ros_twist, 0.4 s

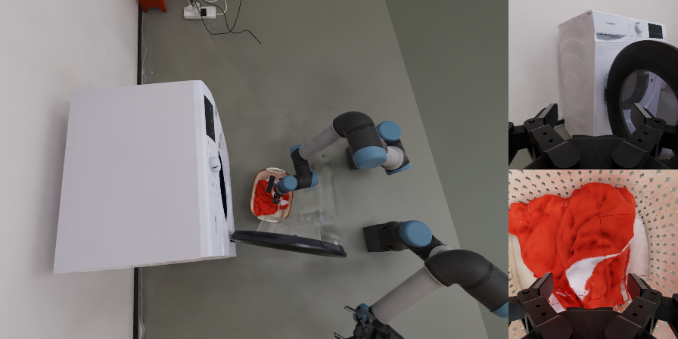R 564 -65 111, 13 -6 -99, -40 -92 1, 85. L 453 515 616, 83 -56 -3, -56 -83 0, 85. Camera 728 265 1712, -3 -29 -96, -99 11 0

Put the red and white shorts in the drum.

right_twist: {linear: {x: 0.001, y: 0.000, z: -0.046}, angular: {x: 0.00, y: 0.01, z: 0.00}}
right_gripper: {position: 0.085}
left_twist: {linear: {x: 0.000, y: 0.000, z: 0.000}, angular: {x: 0.00, y: 0.00, z: 0.00}}
left_gripper: {position: 0.085}
